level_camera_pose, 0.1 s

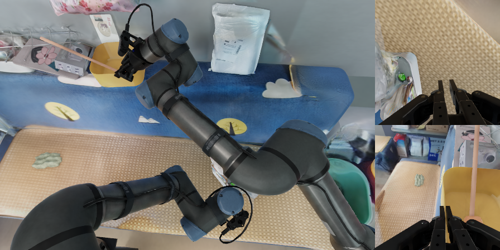R -287 622 574, -78 62 5, -1 -9 100, 4. L 88 964 175, -2 99 17, -81 8 -58, 13. Camera 1121, -4 87 49, 100 4 0
R428656393422562505499491600004 L522741294498599517419508442013

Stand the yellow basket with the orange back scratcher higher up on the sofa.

R428656394422562506499490600000 L522741294498599517419508442012
